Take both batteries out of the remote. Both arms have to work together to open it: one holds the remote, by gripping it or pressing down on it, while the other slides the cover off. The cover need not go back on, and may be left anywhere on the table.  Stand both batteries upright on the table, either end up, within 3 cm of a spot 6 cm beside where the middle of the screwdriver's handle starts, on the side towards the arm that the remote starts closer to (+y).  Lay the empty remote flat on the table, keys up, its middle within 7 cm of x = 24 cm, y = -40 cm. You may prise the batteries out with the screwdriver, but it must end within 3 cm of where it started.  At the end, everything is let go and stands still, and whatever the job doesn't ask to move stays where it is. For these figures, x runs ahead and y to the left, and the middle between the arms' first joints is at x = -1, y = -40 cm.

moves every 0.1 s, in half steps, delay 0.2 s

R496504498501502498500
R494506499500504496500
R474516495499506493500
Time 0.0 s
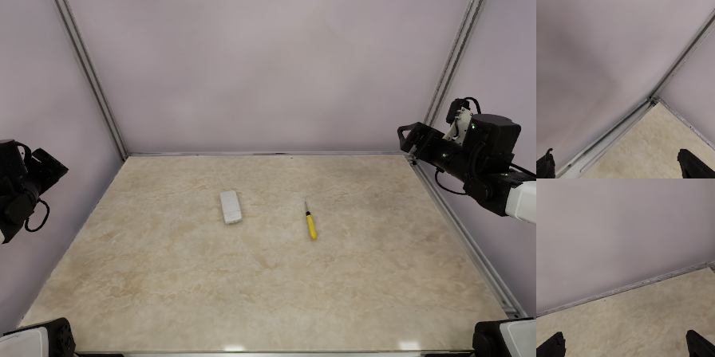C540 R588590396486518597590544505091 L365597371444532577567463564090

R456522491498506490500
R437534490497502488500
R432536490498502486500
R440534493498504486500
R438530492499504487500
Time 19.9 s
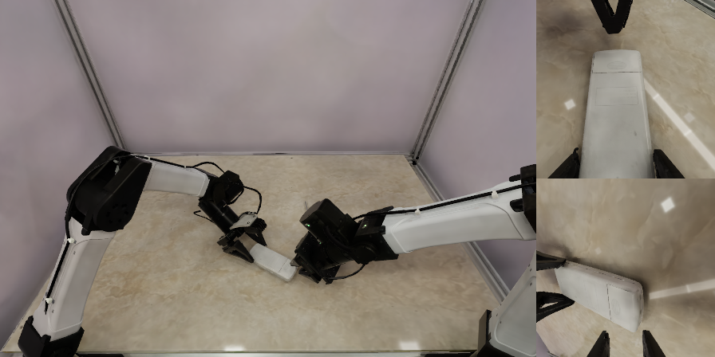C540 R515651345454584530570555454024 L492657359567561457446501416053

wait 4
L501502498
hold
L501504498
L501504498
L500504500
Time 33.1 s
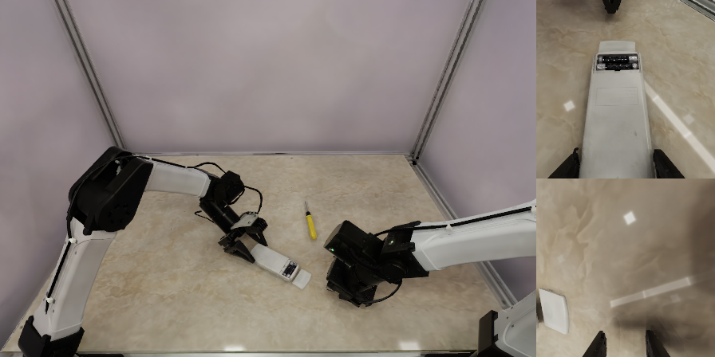C540 R539658334479594526586530459030 L493657359567560457446500416053

R433408597548478510500 L496502498
R435416602548478506500
R432414614552474501500 L496502498
R426418603547480512505
R427420606548478510505 L496502500
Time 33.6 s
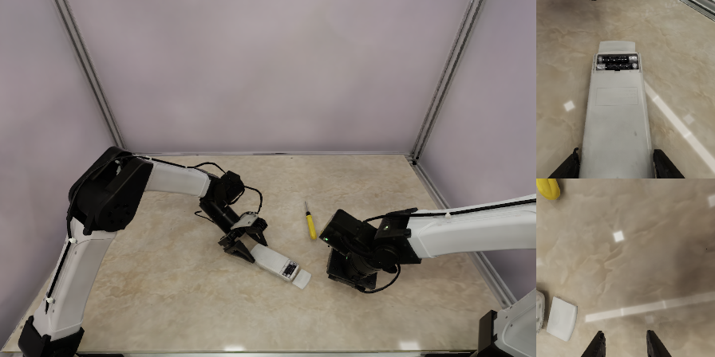C540 R540653342489593536595520476030 L493657359568560457446500416053

R430422609551478509500
R426422603546482514500 L496502498
R424422608549482513500
R420420596545486522500
R417422588541490527500
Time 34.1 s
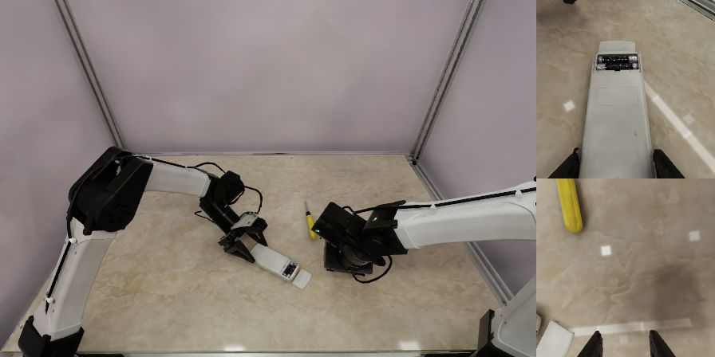C540 R542652349498590544599507490034 L493657359568560457446500416053

R418420597544488524500
R416422592542490528500
R415422587540492533500
R417424579537496536500
R416424590541492531500
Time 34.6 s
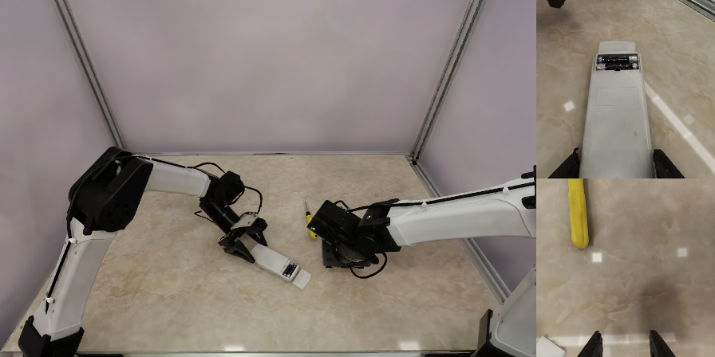C540 R542652353501587549600499498034 L493657359568560457446500416053

R418424597545490527500
R417424594542492528500
R416422596544492528500
R415418589540494533500
R416418585539494535500
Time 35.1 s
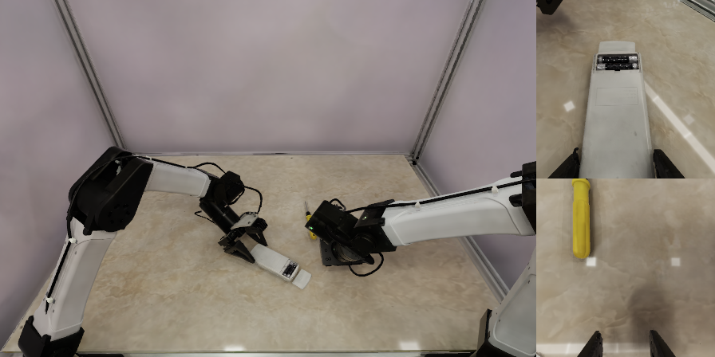C540 R542652357504585553600493504034 L493657359568560457446500416053

R418422586540494533506
R418426586541494531506
R419428589542494529500
R419430589540494529500
R420430587539496530500
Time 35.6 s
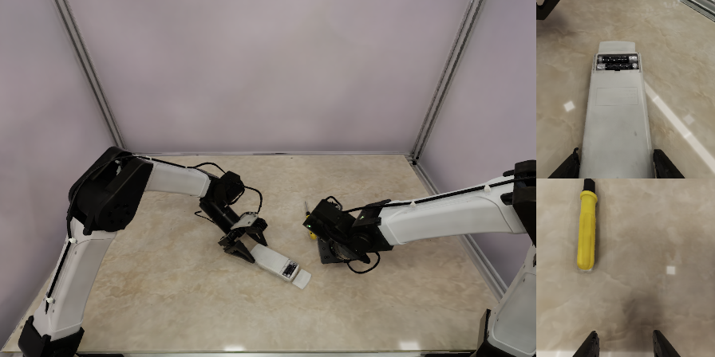C540 R541653359505582557599488508040 L493657359568560457446500416053

R421430585538496532500
R421426579537498536500
R420424576534500537500
R420422572533500539500
R420424572532500541500
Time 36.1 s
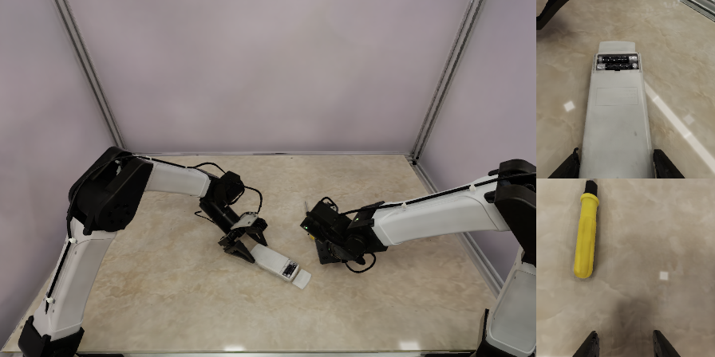C540 R541654362507581559598484511040 L493657359568560457446500416053

R424424569532500541500
R424424569532500541500
R425428565531500538500
R435438554528500534500
R449452541523500528500
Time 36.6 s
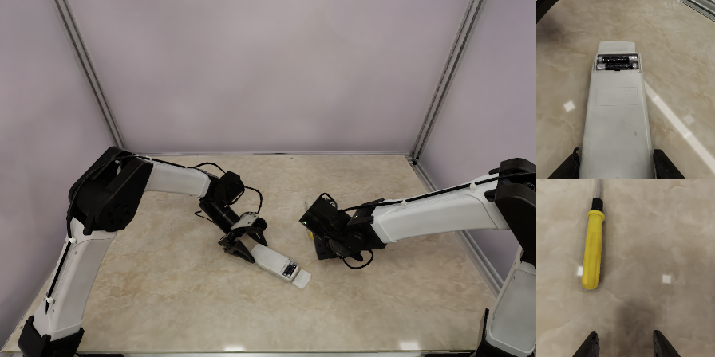C540 R538650366503578562599488510040 L493657359568560457446500416053

R463468530516500523500
R471474522513500519500
R474476519512500516500
R478480514510500513500
R485486509507500510500
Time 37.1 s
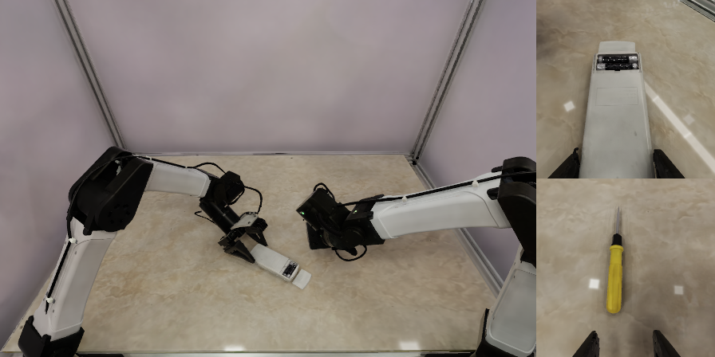C540 R533646369497574568599495509040 L493657359568560457446500416053

R491490505504500506500
R495494502
hold
hold
hold
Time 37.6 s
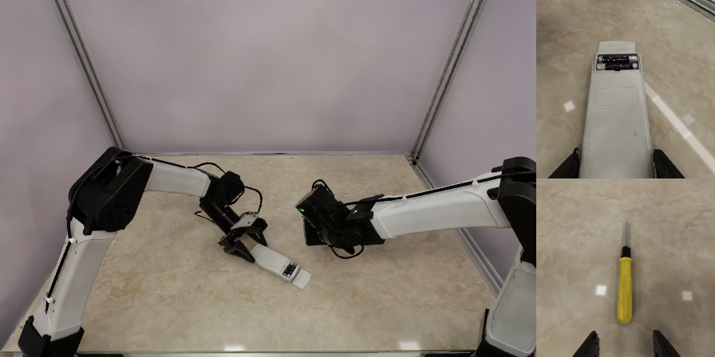C540 R531645371494571570600499509040 L493657359568560457446500416053

R494492515507500503500
R486484531516500507500
R480484559529502508500
R482492580535502509500
R490522587533504504500
R496550583529504500500
R499550556519502495500
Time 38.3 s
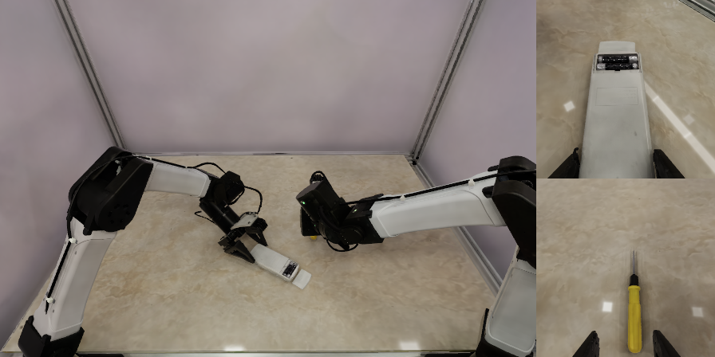C540 R528640381490559580600505508040 L493657359568560457446500416053

R500554539511500496495
R500550529506500496495
R504558526
R508564521499500493500
R506556516498500495500
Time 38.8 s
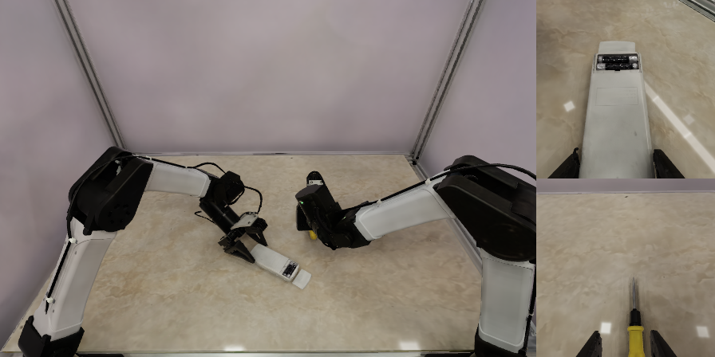C540 R528648390492552585600504507036 L493657359568560457446500416053

R501546512
R501540507497500497500
R501540507
R502542505495500496500
R502536505
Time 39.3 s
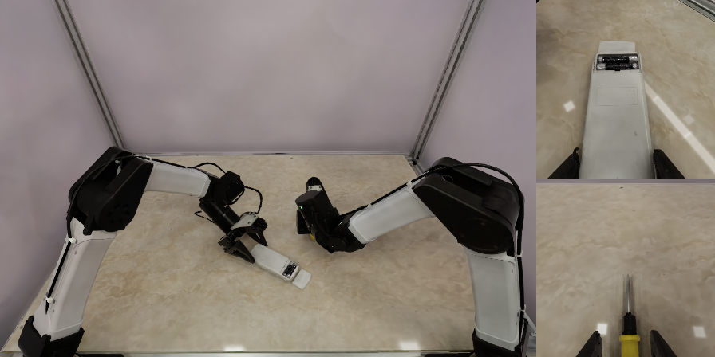C540 R529653392494552585600502506036 L493657359568560457446500416053

R503536503495498496500
R504536502495498496500
R502532501495498496500
R501532498495498496500
R501530498495498496500
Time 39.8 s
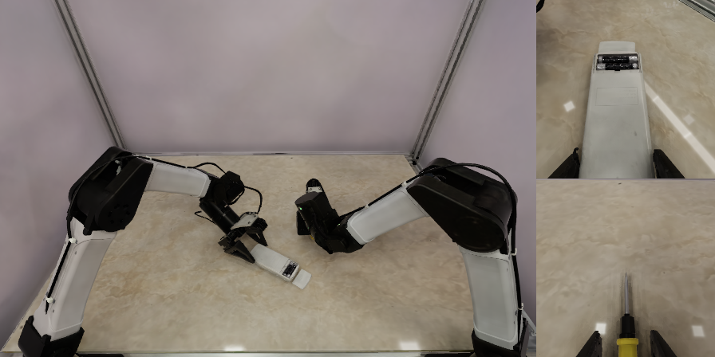C540 R529655393495552585600501505036 L493657359568560457446500416053

R501528498
R501528498
R501528498
R501526498
R500516500
R497504501
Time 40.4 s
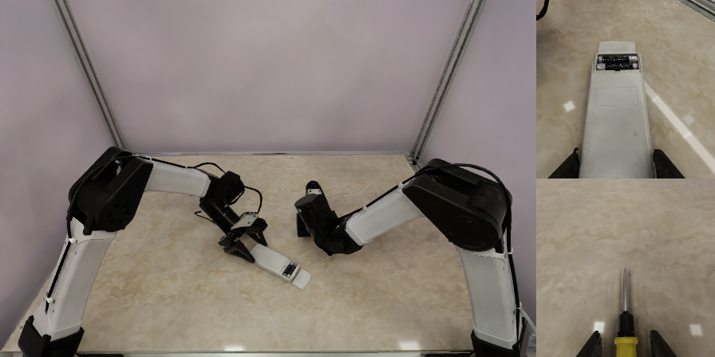C540 R530658393496554584600499505036 L493657359568560457446500416053

R497498501
R496498500
hold
hold
hold
